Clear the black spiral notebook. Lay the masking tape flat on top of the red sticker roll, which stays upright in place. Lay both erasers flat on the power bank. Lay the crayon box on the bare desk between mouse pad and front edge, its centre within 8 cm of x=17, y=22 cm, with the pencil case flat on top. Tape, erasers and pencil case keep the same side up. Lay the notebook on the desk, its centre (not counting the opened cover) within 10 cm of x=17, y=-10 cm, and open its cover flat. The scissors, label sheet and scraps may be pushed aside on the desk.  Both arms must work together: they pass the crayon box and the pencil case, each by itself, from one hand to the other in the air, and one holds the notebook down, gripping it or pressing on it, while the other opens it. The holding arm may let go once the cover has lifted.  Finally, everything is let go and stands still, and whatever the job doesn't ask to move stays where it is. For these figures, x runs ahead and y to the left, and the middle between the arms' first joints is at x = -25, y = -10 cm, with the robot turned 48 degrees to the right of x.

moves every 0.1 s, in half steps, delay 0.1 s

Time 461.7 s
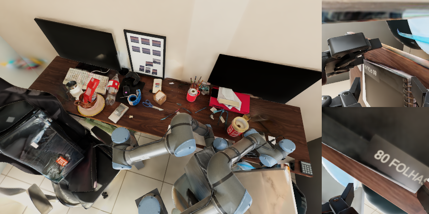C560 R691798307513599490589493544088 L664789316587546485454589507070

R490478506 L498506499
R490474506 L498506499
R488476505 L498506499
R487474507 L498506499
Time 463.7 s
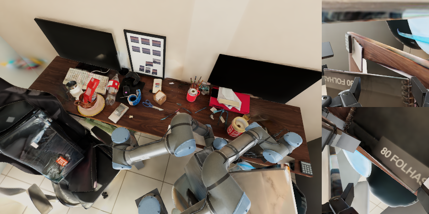C560 R682773309513599490589493544088 L664789316587546485454589507070

R474482506 L499508497
R474482506 L490500501500502500460
R475480504 L481494505501504498460
R476478502 L475486511500504496460
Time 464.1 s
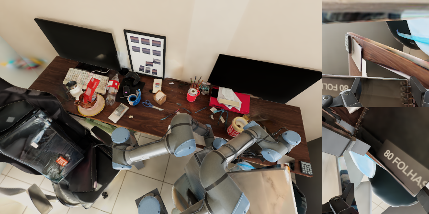C560 R677770309512599490589494545087 L663789316587546485454589507060

R474480502 L479478513500504496460
R473480503 L479478513500504496466
R475480504 L479478513500506496473
R476482505 L480482512499504497490
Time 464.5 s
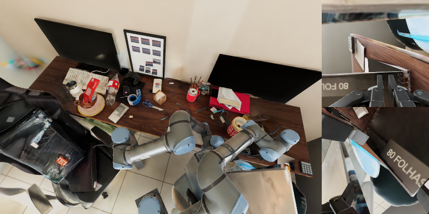C560 R673767310512599490589494545087 L659786318588544482457590509005

R477484503 L483484511499504497500
R482488504 L486486508
R485490503 L488488509499504497500
R486490501 L489488508
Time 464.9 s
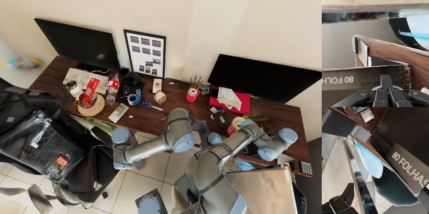C560 R669765310512599490589494545087 L656783320588543480458590509000

R486490501 L488490509499504497500
R487490502 L489490508
R489492503 L490492506
R489492503 L493492505501502498500
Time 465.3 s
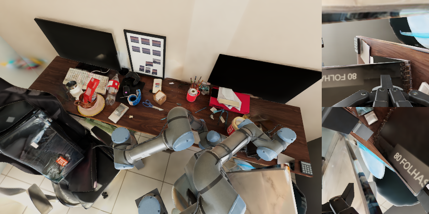C560 R667763310512599490589494545087 L654781321588541478460591509000

R490492501 L493494505
R490494501 L493494505
R490494501 L493494505501502498500
R492494502 L493494505
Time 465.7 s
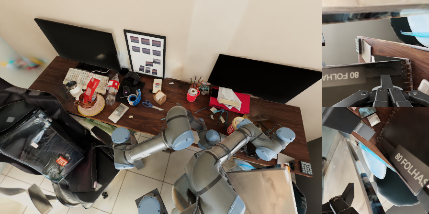C560 R665763310512599490589494545087 L653780322588541477460591510000

R495494502 L495498504
R495496502
R495496502
R495496502
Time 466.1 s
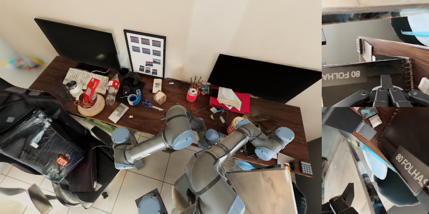C560 R664762311512599490589494545087 L653779323588540476461592511000

R495494502
R495496502
R495496502
R496496500
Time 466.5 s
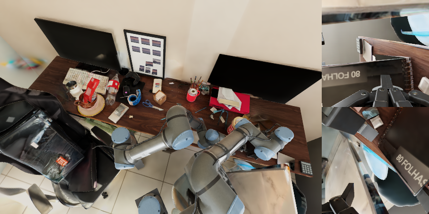C560 R663762311512599490589494545087 L653779323589540477461592511000

R496494500
R495494502
R495496502
R495496502
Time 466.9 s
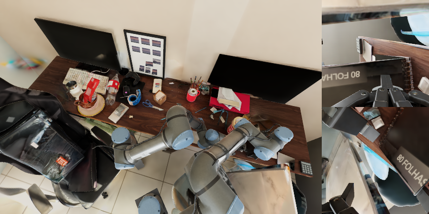C560 R662762311512599490589494545087 L653779323589540477461592511000

R496496500
R497496501
hold
hold
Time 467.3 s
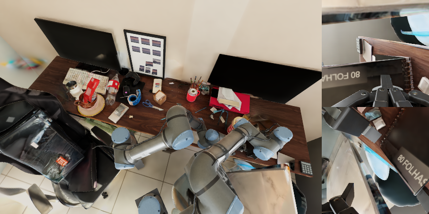C560 R661761311512599490589494545087 L653779323588540477461592511000

hold
R508494507502504501500
R516490511505508503500
R518492521511512509500
R511496525514514512500
R509496530516516513500
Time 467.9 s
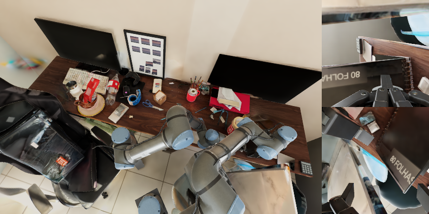C560 R663760314509599493592495540087 L653779323588540477461592511000

R507496529514518512500
R509496530514518512500
R507496529514516512500
R509496530516516513500
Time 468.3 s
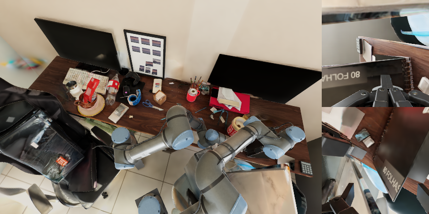C560 R665758319500600502596499529087 L653779323588540477461592511000

R507498529516518513500
R509500530516518513500
R507502529516518513500
R509502530516516513500
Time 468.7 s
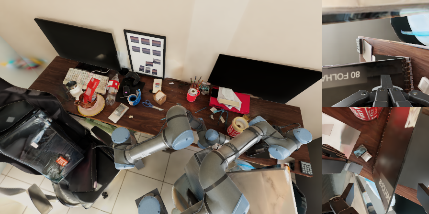C560 R666758325493599513598504518087 L653779323588540477461592511000

R508504532515518515500
R508504532515518515460
R506506531516518513460
R507506529514516512460
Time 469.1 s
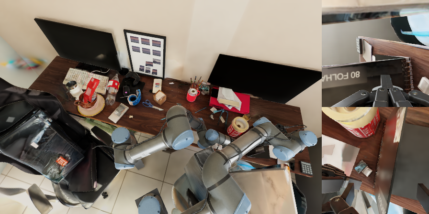C560 R667758331486596523599512508079 L653779323588540477461592511000

R509508530514516512469
R509508530514516512484
R507510529516518513493
R505506519510512508500
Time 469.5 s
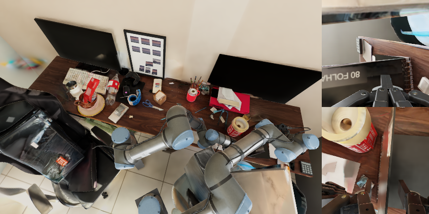C560 R668759336482592534598519499040 L653779323588540477461592511000

R506506517510510508500
R505506519510510508500
R505508519510510508500
R502512513506508506500
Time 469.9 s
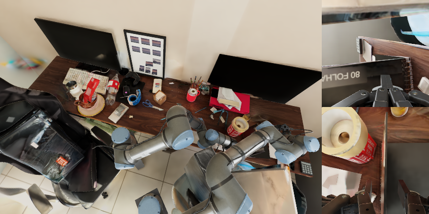C560 R669760340480589541597525494040 L653779323588540477461592511000

R500516509504506505500
R498518508504504505500
R500512504503502504460
R500506500502500501460
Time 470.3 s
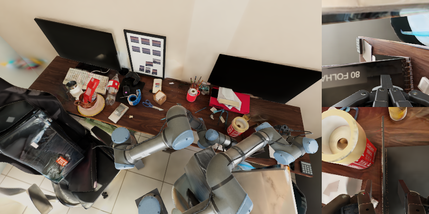C560 R669761342479587544596527491040 L653779323588540477461592511000

R501504498500500500461
R500502500500500500476
R500500500500500500492
hold
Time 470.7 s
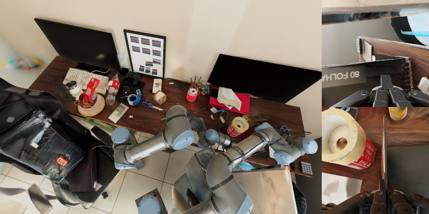C560 R669762342479587545596528491004 L653779323588540477461592511000

hold
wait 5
R500494500
R500488500
R500480500
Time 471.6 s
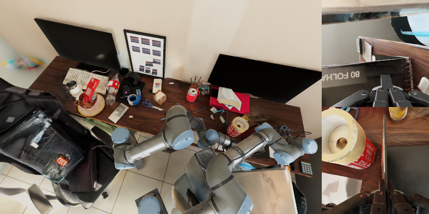C560 R669762342479587545596528491004 L653779323588540477461592511000

R502476501
R502474501
R502472501
R500472500
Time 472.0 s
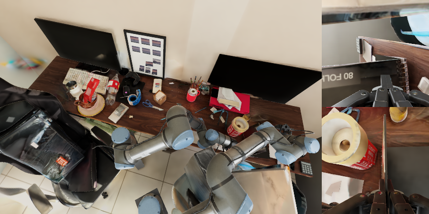C560 R669759342479587544596528491004 L653779323588540477461592511000

R500470500
R500478500
R500486500
R500492500
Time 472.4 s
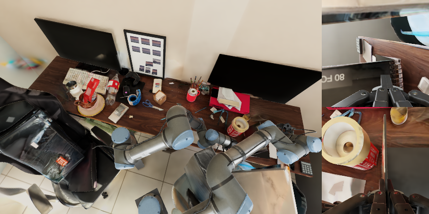C560 R669756342479587544596528491004 L653779323588540477461592511000

R500494500
R500496500
R500496500
hold
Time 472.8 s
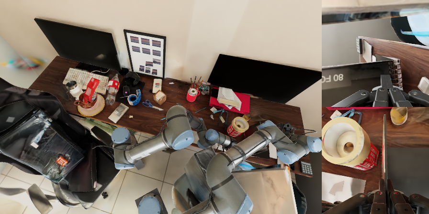C560 R669755342479587544596528491004 L653779323588540477461592511000

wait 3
L499494506497500501500
L495478522495496504500
L485456547492488510500
L474432570489482515500
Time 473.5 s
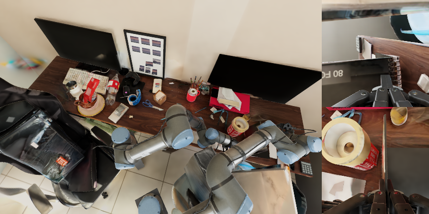C560 R669755342479587545596528491004 L652778325588542477459591508000

L460414592486476517500
L442402605484470521500
L419396613480466523500
L395394615478462527500
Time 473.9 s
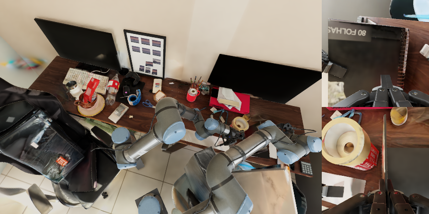C560 R669755342479587545596528491004 L644763342585551487448585493000

L373398612476460526500
L351406603478456527500
L333418590475454528500
L317430574475454528500
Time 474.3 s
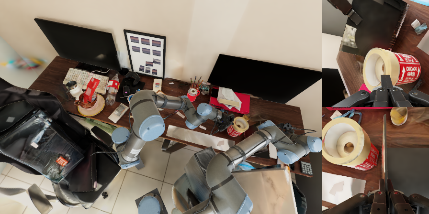C560 R669755342479587545596528491004 L619745362577564500440572466000

L310448557476454526500
L306464541477456524500
L313480524478458522500
L324492512480460519500
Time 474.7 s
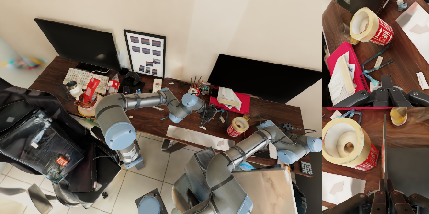C560 R669755342479587545596528491004 L584737372563577510443554438000

L342504499483464518500
L362510492485468515500
L389512489489474512500
L419512489492480510500
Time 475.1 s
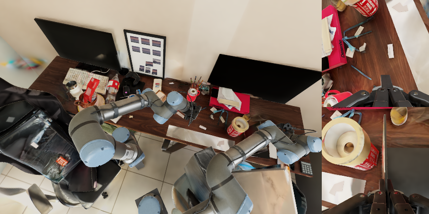C560 R669755342479587545596528491004 L556738373551585514453541421000

L451508493494488506500
L477504496496496503500
L494500499
hold
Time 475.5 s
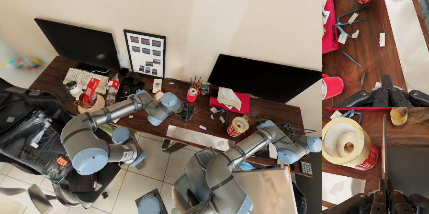C560 R669755342479587545596528491004 L547739372547587514458536417000

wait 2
L500498504500498500500
L494498519499494502500
L485494544498490503500
L473488570497484505500
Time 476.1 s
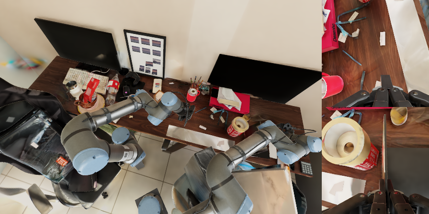C560 R669755342479587545596528491004 L547739374546588515459536416000

L461484590495480504500
L447482608494474506500
L431478620492470507500
L415474629489466508500
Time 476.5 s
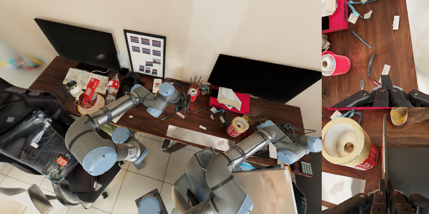C560 R669755342479587545596528491004 L539737390540590518470531410000

L396470634486464508500
L378466633485462506500
L358462627484458505500
L341458617482454504500
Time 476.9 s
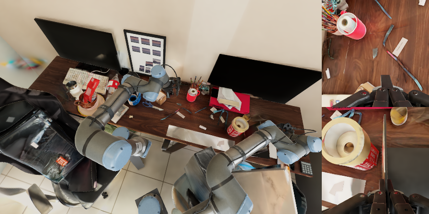C560 R669755342479587545596528491004 L518731415532593518491522403000

L328454603482452504500
L319452587482452499500
L311450569481452496500
L306446548482450495500
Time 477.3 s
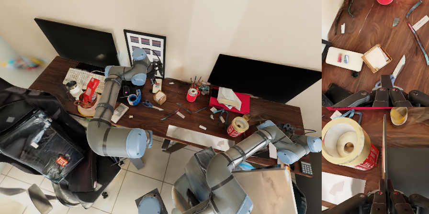C560 R669755342479587545596528491004 L486723433525596515521510403000

L306446527482450495500
L313444508483450490500
L321442489484450489500
L335442472487452486500
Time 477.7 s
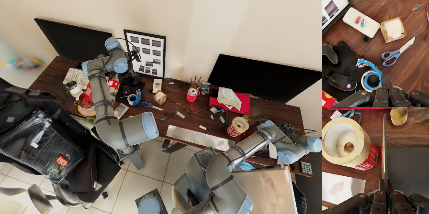C560 R669755342479587545596528491004 L451713438526596512551497414000

L347444458489452487500
L363442451492454486500
L379444446492456486500
L395446442494460485500
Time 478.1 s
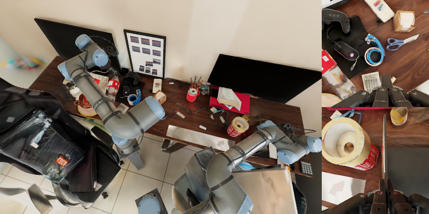C560 R669755342479587545596528491004 L423703430530594513574485434000

L411452441496462486500
L425456445498466487500
L440460451497470489500
L453464458499476490500
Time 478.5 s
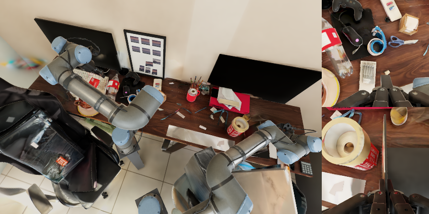C560 R669755342479587545596528491004 L407694419535592519586477454000

L465472464499480493500
L475480475501486494500
L485488485501490498500
L494494494
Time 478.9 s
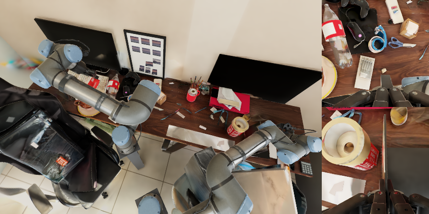C560 R669755342479587545596528491004 L401690413537590522589472465000

hold
hold
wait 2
R499486502498500495496
R494446506496498479496
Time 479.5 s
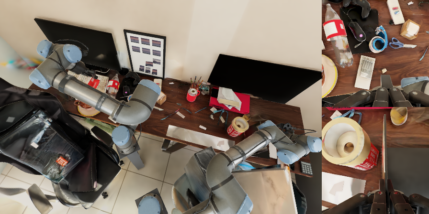C560 R669755342479587544596527491004 L401689413536590523590472466000

R484392512491494458496
R473342512490492440496
R463312505493496430496
R454300493496500429496
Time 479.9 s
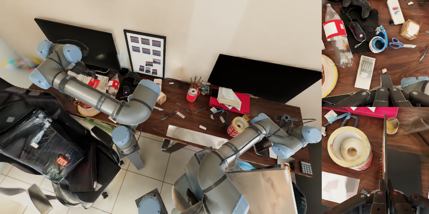C560 R666734343503592540600500494004 L401689413536590523590473466000

R449310481498504435496
R451340477501504445495
R466396479502504464495
R483452490502502485496
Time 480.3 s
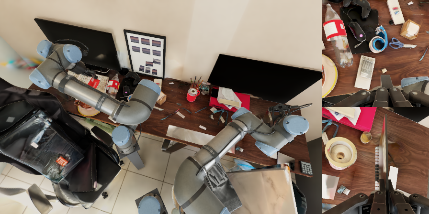C560 R657702340539584538592461492005 L401689413536590523590473466000

R497490498
hold
hold
hold
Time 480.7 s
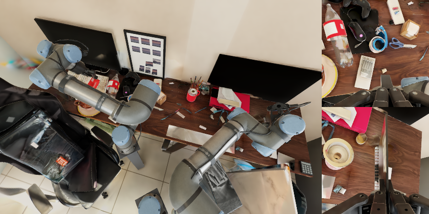C560 R656698339542582538590458491005 L401689413536590523590473466000

R494496510498494499496
R477488533497478498496
R448474565491458495496
R423462590490440494496
R401452603489428491496
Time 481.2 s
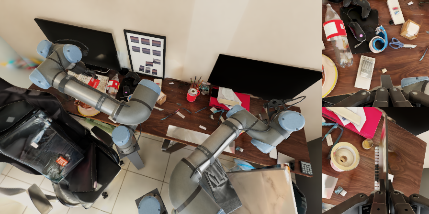C560 R650696347537583542590456508005 L401689413536590523590473466000

R390446603490422490496
R385448599492422489496
R394450583494430490496
R412458563498442492496
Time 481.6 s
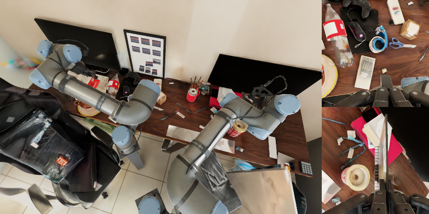C560 R630686365519584551572453551005 L401689413536590523590473466000

R442474539498464495496
R474488518499484497496
R494498506
hold
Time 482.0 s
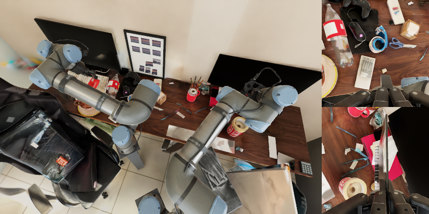C560 R620682371511584553558451566005 L401689413536590523590473466000

hold
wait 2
R496504503498496499496
R483514509496488500496
R462532518491476500496
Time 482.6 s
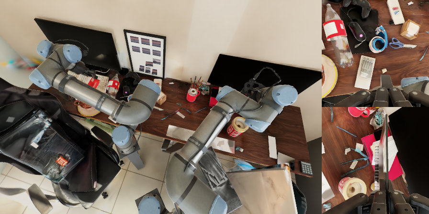C560 R620682372510585552556452567005 L401689413536590523590473466000

R441548527488462500496
R422560532486450501496
R410570534486442501496
R397574532485436503496
